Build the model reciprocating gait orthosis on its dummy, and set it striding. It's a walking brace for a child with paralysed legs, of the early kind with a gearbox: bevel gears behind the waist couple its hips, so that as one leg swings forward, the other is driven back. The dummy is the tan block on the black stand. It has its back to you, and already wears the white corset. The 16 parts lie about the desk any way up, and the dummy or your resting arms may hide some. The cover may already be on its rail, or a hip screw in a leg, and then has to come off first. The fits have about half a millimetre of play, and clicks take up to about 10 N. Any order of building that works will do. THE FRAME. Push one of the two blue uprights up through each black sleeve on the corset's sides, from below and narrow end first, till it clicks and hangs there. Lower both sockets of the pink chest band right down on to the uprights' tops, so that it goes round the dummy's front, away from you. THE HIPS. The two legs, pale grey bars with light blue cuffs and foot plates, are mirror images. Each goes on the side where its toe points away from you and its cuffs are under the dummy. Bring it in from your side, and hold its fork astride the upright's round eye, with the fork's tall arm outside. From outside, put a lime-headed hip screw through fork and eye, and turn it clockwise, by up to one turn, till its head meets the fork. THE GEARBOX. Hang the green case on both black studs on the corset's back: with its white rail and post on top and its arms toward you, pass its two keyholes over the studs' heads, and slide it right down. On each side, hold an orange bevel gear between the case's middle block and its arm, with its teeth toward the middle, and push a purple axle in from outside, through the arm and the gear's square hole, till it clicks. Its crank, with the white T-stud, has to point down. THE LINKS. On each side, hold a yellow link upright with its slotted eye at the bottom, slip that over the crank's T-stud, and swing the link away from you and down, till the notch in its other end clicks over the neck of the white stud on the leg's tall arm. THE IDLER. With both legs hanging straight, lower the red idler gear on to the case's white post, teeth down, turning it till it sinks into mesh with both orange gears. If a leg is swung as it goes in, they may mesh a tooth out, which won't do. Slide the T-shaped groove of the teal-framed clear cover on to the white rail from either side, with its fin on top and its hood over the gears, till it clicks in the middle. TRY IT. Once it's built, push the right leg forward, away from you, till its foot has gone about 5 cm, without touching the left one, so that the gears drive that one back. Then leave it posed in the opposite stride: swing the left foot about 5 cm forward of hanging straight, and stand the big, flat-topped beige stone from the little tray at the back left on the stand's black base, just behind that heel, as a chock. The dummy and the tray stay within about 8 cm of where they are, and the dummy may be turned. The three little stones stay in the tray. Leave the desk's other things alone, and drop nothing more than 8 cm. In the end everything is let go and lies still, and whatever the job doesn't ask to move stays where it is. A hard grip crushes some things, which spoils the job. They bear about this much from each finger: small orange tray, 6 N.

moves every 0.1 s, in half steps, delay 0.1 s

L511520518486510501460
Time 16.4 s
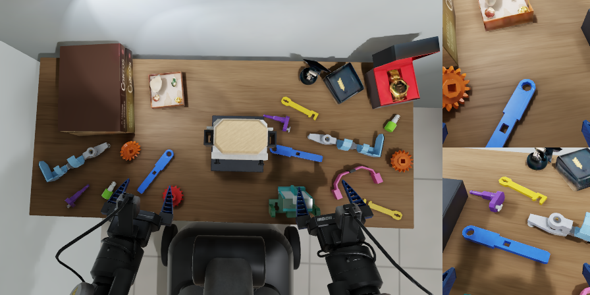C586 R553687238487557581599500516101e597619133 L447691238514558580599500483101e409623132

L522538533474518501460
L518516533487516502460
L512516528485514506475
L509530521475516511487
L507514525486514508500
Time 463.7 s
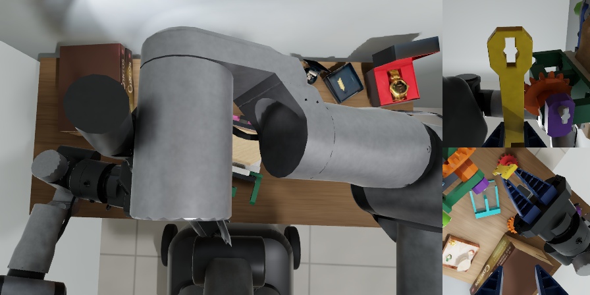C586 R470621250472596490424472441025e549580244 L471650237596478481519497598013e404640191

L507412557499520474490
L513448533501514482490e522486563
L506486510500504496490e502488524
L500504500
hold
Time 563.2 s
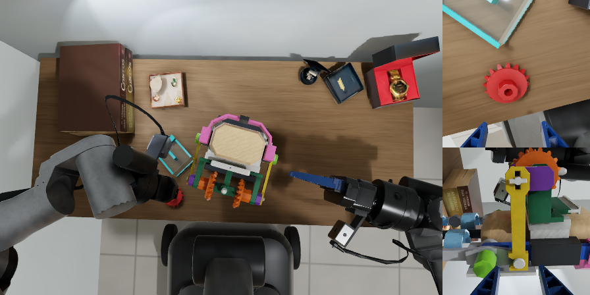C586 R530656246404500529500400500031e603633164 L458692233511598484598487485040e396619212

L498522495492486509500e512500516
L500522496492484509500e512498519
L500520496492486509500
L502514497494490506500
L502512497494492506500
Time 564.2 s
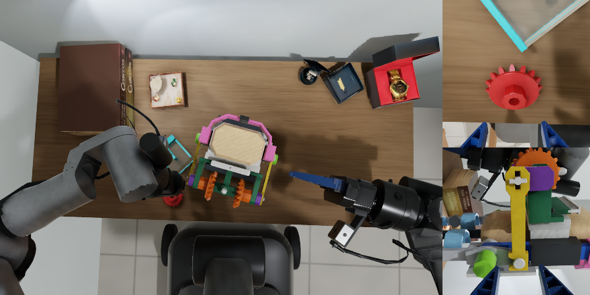C586 R530656246404500529500400500031e603633164 L458699231503597475600499508040e401622217

L501506498498496503500
L504502498
hold
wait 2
L501502498500484500500
L498502499500468500500
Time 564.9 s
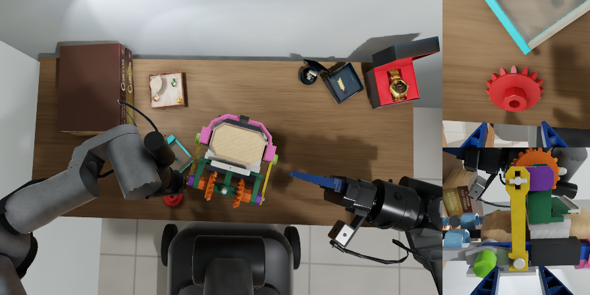C586 R530656246404500529500400500031e603633164 L458700230503596474599501514040e401622217

L497504498500464500500
L497504498501464498500
L498504496501466498500
L495506497500466500500
L498518495500482500500
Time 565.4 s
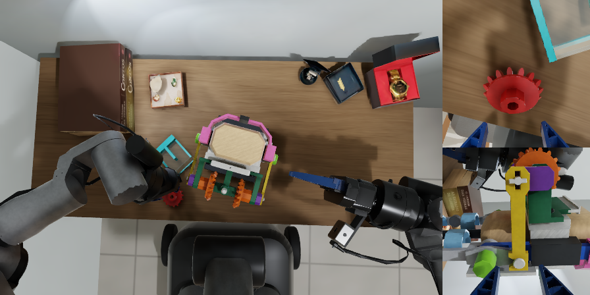C586 R530656246404500529500400500031e603633164 L458701230511597477589501546040e398622212

L501526494
L504524493
L504520493
L503514495
L503512495
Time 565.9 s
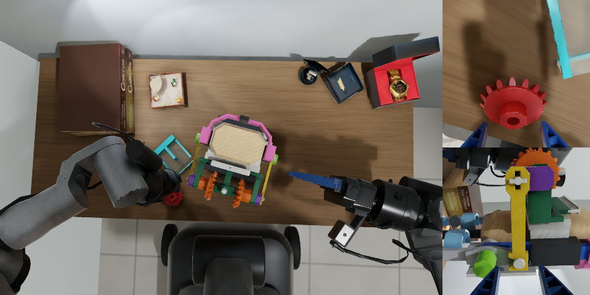C586 R530656246404500529500400500031e603633164 L458706229512597477588501547040e398624210

L502512497
L502512497
L502512497
L502512497
L502508497
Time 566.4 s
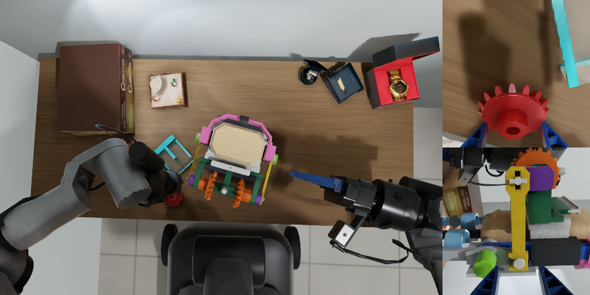C586 R530656246404500529500400500031e603633164 L458709228512597477588501547040e398625209

L502504497
hold
L501500498500500500469
L503500499500500500469
L502500501500500500482
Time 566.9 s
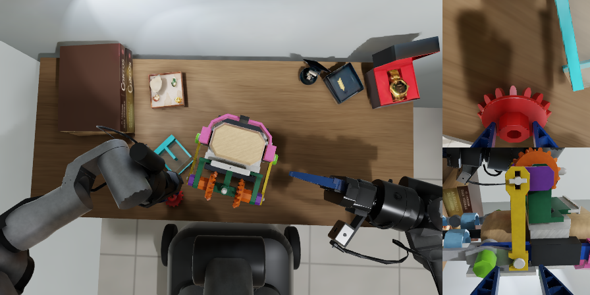C586 R530656246404500529500400500031e603633164 L458710228511597477588501547022e398625209

L500502500500500500488
L500502500500500500488
L500500500500500500488
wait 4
L500472500
L500442500
L494410499498504492490
L489396491494508485490
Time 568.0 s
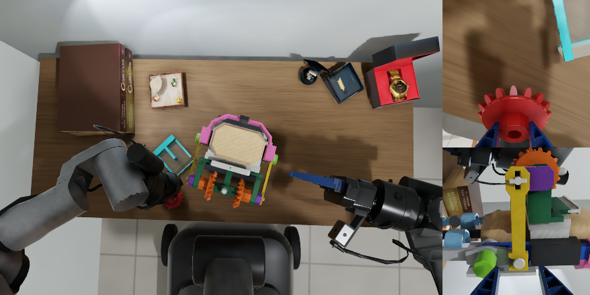C586 R530656246404500529500400500031e603633164 L459699226514596475589499546022e396621210

L488392493497510485490
L492390493497510485490
L498390496498510487490
L502392501500510488490
L511392504501508489490
